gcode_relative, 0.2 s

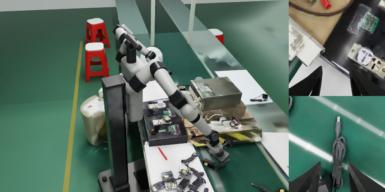R 384 -526 53, 37 9 -92, 24 -97 0, 39. L 348 141 198, 18 -52 -84, -96 -29 -3, 39. Base. Camera -472 -1369 1277, 33 76 -56, 92 -39 0

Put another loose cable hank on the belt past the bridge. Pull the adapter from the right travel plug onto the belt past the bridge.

T1 G91 G1 X0.0 Y0.0 Z0.0 A0.0 B0.0 C0.0 S39.8
T2 G91 G1 X-11.9 Y-16.0 Z-0.2 A0.7 B0.5 C-2.9 S45.1
